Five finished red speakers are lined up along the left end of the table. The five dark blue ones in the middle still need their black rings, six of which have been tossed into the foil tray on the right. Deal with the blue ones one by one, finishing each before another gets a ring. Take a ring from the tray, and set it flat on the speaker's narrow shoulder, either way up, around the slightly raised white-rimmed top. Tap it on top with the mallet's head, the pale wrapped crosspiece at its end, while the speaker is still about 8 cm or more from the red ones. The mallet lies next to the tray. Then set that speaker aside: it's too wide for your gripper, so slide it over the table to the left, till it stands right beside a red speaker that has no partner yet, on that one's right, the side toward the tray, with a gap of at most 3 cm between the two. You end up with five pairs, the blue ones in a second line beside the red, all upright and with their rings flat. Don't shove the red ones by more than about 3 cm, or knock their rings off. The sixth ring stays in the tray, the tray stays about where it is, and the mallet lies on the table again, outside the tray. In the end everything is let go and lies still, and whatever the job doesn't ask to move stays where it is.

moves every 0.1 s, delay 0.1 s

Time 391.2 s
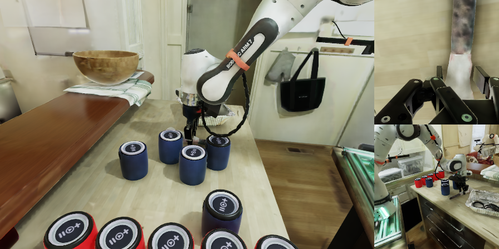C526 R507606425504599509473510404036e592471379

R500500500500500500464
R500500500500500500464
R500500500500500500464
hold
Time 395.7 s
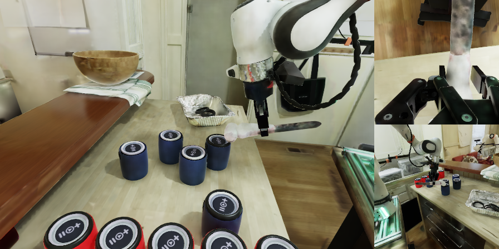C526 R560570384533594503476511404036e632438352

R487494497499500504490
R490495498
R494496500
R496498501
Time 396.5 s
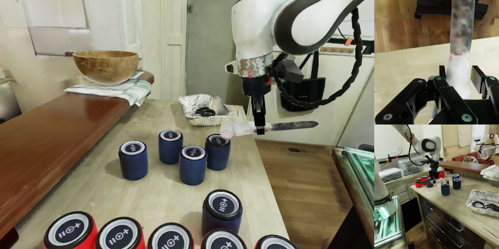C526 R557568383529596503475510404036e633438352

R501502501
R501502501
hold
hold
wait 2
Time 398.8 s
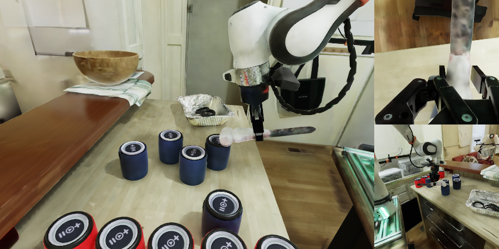C526 R557574382530595501476509403036e629439354

R500513502
R500515502
R500517502
R499518502
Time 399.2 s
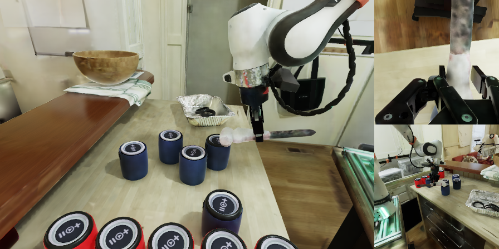C526 R557575382531595500475508403036e628439354

R500500500500500500490
R500500500
hold
hold
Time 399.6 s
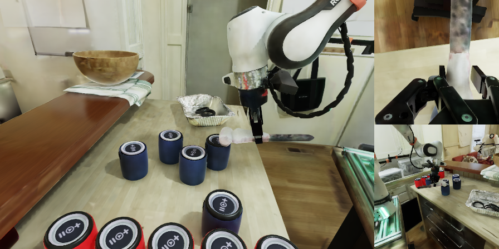C526 R557576382531595500475508403036e628439354

R502482500
R502464500
R502465499
R503471499
R505482498
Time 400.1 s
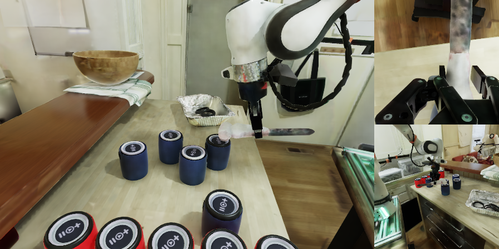C526 R555570383530595500475508403036e630439353

R507491498
R507495498
R506497498
R505497499
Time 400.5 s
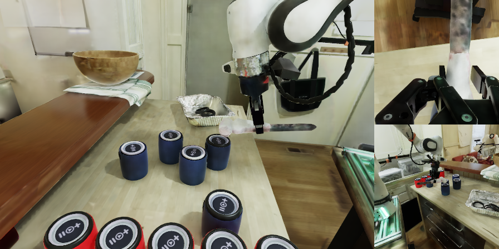C526 R556568383531595500475508403036e632438352

R504498499
R503499499
R502499499
hold
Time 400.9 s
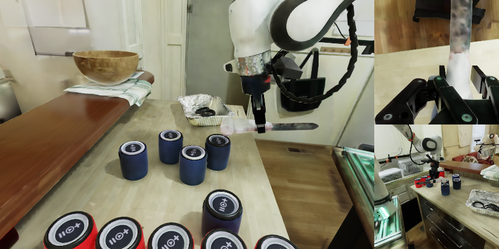C526 R557567382531595500475508403036e633438352

hold
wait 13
R490501508500500502490
R481500516501500503490
R470500525501500505490
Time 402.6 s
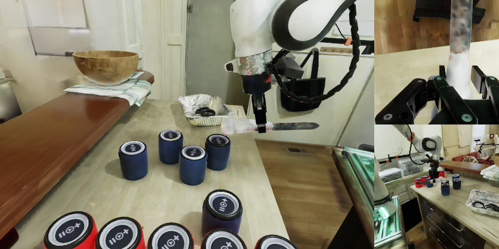C526 R556567383529596501475508403036e633438352

R462500532502500505490
R458501536502500505490
R456503539502500505490
R456504541503499505490
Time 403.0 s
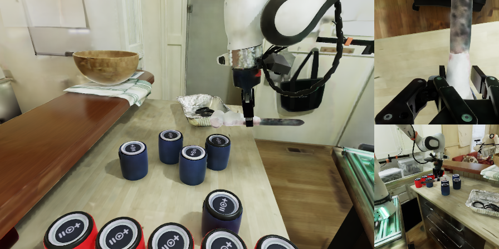C526 R547565390523597501473507404036e629439355

R456504542503499505490
R467505532503499503490
R467504532503499503490
R465504533503498503490
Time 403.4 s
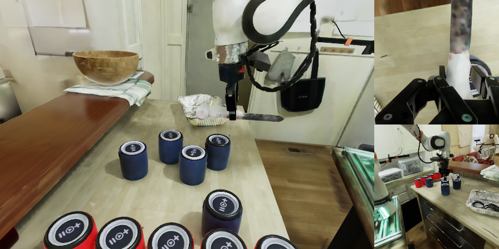C526 R537565399518598502472507404036e623442359

R460503537504498504490
R468504531503498503490
R467504533503499503490
R465505534503499504490
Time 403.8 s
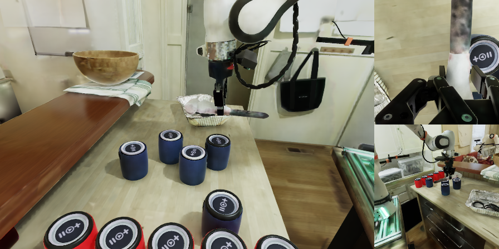C526 R528564406513599504473508404036e618444362

R460504538503499505490
R469504531503499503490
R468509532503499504490
R465513534503499505490
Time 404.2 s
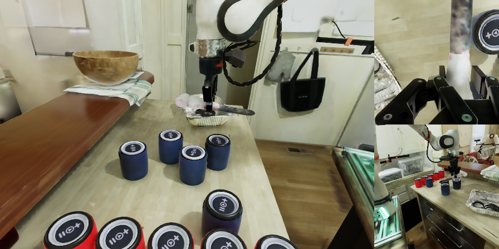C526 R520564413508599506472508404036e614447365

R461515537504499506490
R466528533503499504490
R472540528503499502490
R478548522
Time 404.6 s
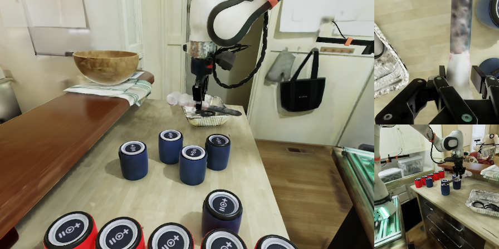C526 R511568421503600508471508405036e608452369

R484554516
R488556512
R492556510
R493554509
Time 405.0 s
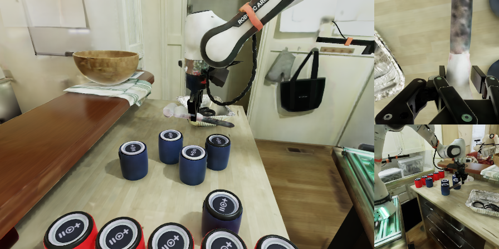C526 R509583423503600508472508404036e601459373

R494549508
R494543507
R494536506
R495529506
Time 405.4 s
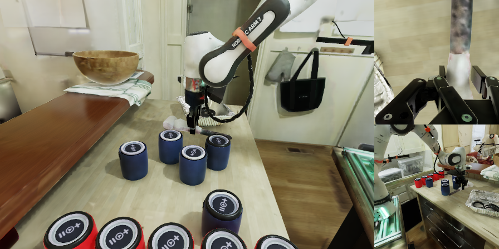C526 R509596423503600508473508404036e597464376

R495524506
R495520505
R495518505
R496517504
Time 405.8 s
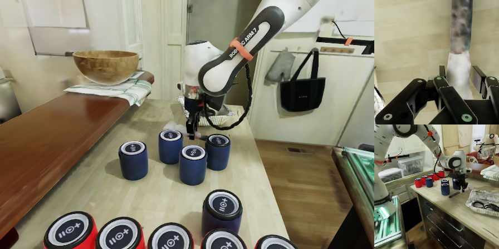C526 R508601424503600508473508404036e595467377

R496517504
R496517504
R496517504
R497514504
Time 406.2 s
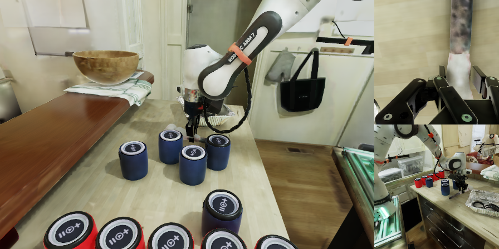C526 R508603424503600508473508404036e594469378

R497511504
R497509504
R497507504
R497507504
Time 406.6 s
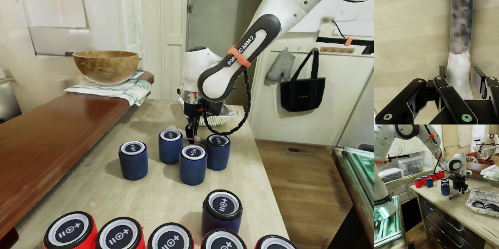C526 R508605424503600508473509404036e593470378

R497507503
R498505502
R498503501
R499501501
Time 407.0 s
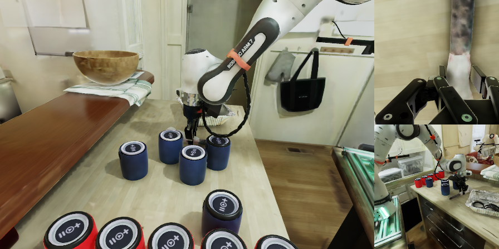C526 R507606425503599510472510405036e592471378

hold
hold
hold
hold
R501500500499499500520
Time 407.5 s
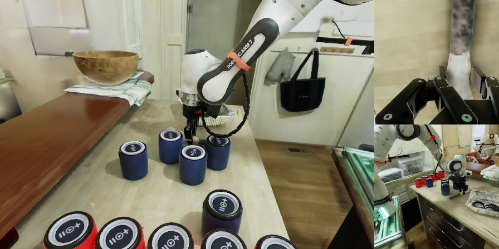C526 R507606425503599510472510405036e592471378

R501500500499499500520
R501500500499499500520
R502501499499499500512
R503502499
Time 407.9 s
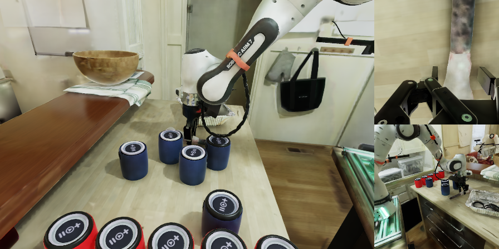C526 R507606425503599510472510405056e592471378

R503502499
R502502499
R502501498
R501501497
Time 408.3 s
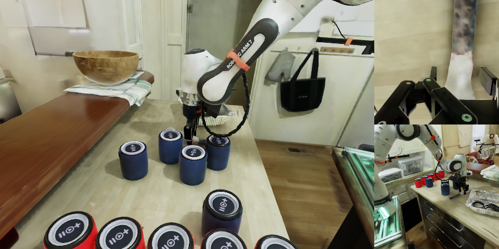C526 R507606426503599510472510404056e592471379

R501500497
R500500497
R501500498
R501487498
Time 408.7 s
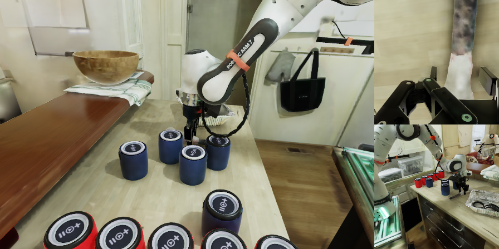C526 R507606425503600509473510404056e592471379

R501474499
R501451499
R503430498
R506423497498507497466
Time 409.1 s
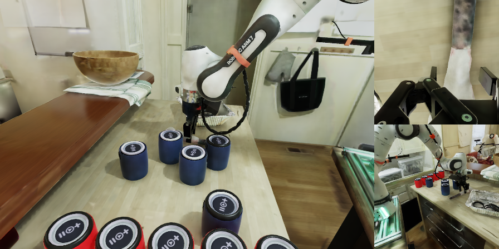C526 R506599426501600510473510404056e595468378

R508424495495513496466
R511436491493520495470
R511448489492524494480
R513463483492527493490
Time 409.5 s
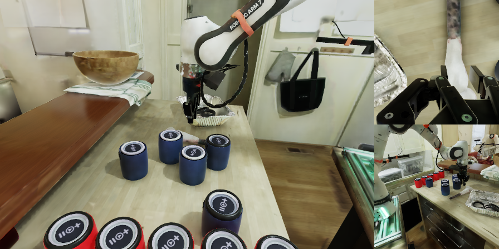C526 R507579425505600504461506408023e600461375

R515472478491528493500
R519481470491529493500
R522486465492529493500
R525490463492528493500
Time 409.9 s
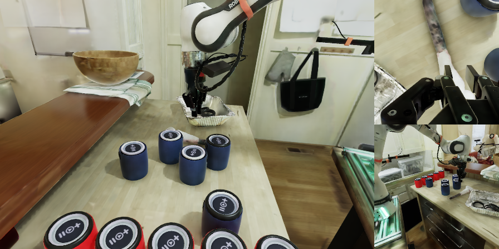C526 R511574418510599492439500421022e602458374

R526493463493526493500
R524493467494522494500
R521497473495520494500
R518500478496518495500
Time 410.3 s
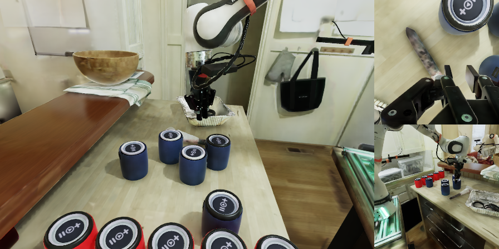C526 R516575410512598483424498435022e604456373

R516502481496517495500
R514502485497515495500
R511500489498512496500
R509500492498510497500
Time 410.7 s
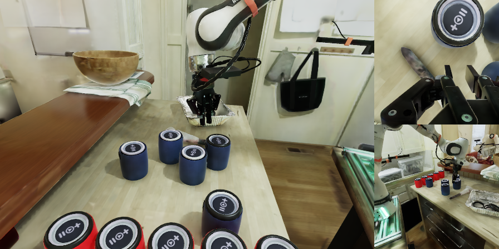C526 R518577406513597478417498445022e604456372

R508501495498510497500
R507502496498510497500
R506504497498510497500
R504503497499508497500
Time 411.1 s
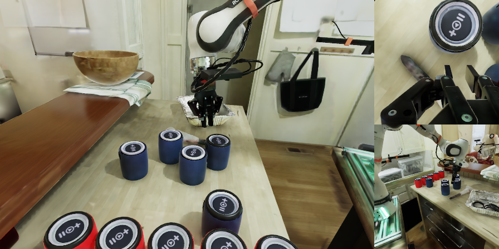C526 R520578405513596475414498450022e604456373

R503502498499506497500
R502501498500505498500
R502499499500505498500
R502499499500505498500
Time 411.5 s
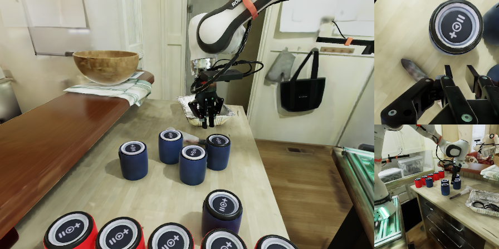C526 R520579405513596474413498451022e604456373

R502499499500504498500
R502499499500503498500
R501499499
R501499498
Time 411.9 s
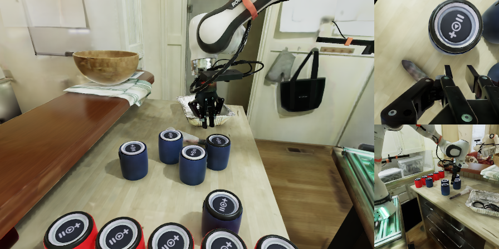C526 R520579405513596474411499454022e604456373

R500498498
R500498499
hold
R499498501
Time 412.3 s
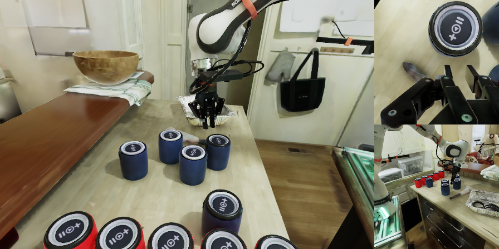C526 R521579404514595474411500455022e604456373

R499498501
R499498501
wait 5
R500510500
R500519500
R499530500
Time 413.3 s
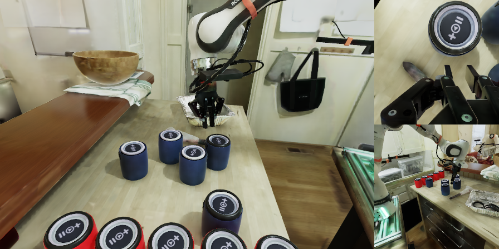C526 R521579404514595473411500455022e603457373

R498538501
R497544502
R496545502
R495545502
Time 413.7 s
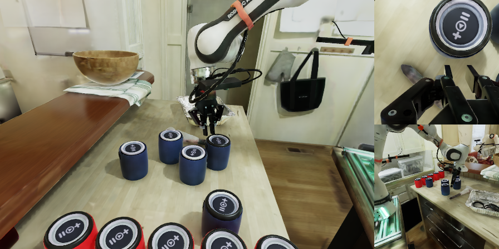C526 R521589404515595473411502455022e600460375

R494543502501499503500
R494541501501498503500
R494540500501498503500
R496529497500498503500
